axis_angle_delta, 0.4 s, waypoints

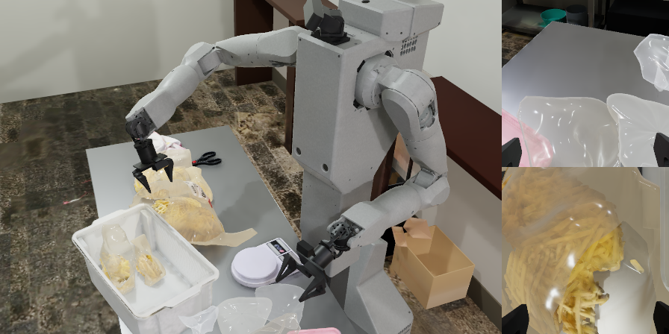R 487 -351 209, -10 35 -93, 99 -5 -12, 80. L 448 252 183, 93 1 -37, 1 -100 -1, 89. Base. Head -42 63. Camera 1209 1013 1315, -52 -64 -56, -77 63 0

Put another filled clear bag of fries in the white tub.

right position: -4.9 -2.8 -0.4; rotation: -0.18 0.27 -0.95 3.2; gripper: 8.1
base: 0.0 0.0 0.0
